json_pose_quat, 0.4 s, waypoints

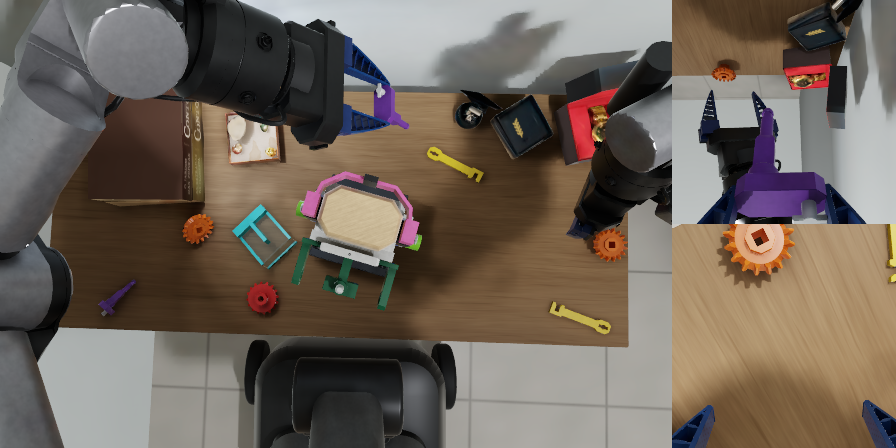R 364 -346 134, -24 -12 -96, -88 45 16, 78. L 461 -25 348, -1 -71 -71, 100 0 0, 41. Camera 292 5 858, 6 4 -100, 1 -100 -4
{"right": {"position": [0.364, -0.346, 0.134], "rotation": [0.136, 0.526, -0.839, -0.012], "gripper": 0.078}, "left": {"position": [0.461, -0.025, 0.348], "rotation": [0.268, 0.654, 0.653, -0.272], "gripper": 0.041}}

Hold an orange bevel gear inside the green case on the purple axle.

{"right": {"position": [0.323, -0.435, 0.054], "rotation": [0.222, 0.446, -0.859, 0.119], "gripper": 0.079}, "left": {"gripper": 0.028}}
